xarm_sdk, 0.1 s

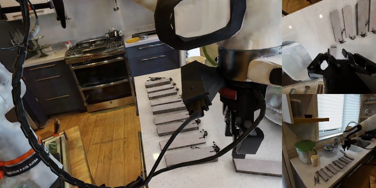R 491 -382 79, 1 -2 -100, 65 76 -1, 57. Camera 241 -516 369, 33 80 -49, 87 -46 -17
arm.set_servo_cartesian([490.6, -381.8, 79.0, -179.4, 1.3, 139.8])
arm.set_gripper_position(548)

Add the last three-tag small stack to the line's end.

arm.set_servo_cartesian([523.5, -411.2, 71.1, -180.0, 0.1, 134.7])
arm.set_gripper_position(543)
